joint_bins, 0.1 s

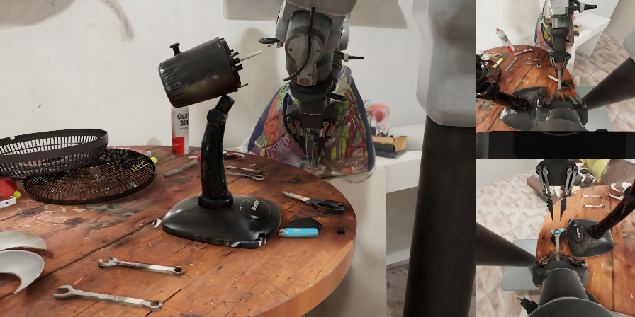R joints 47 49 -120 127 69 -15 -1, 269 -34 108, 0 49 -87, 100 0 0, 12. L joints 128 36 -63 -128 -58 17 13, 267 68 163, 0 -58 -82, -100 0 0, 25. Camera 205 997 411, 21 -94 -28, -97 -22 1

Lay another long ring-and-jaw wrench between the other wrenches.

128 128 128 128 128 128 128 0 129 129 127 129 128 128 128 73
